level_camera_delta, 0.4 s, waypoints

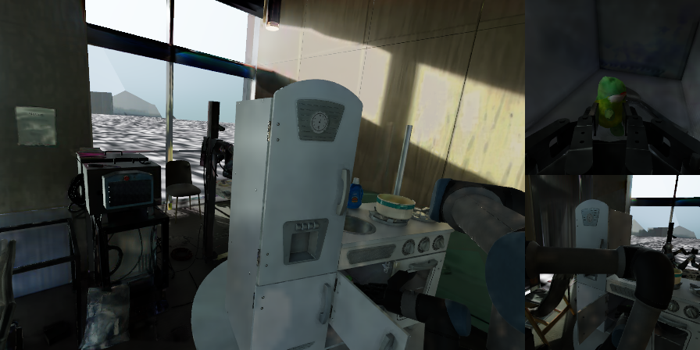R 361 537 764, -64 28 71, 74 0 67, 26. Camera 780, 2 21 98, 100 -8 0

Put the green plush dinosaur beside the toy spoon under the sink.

R482513520500500500482
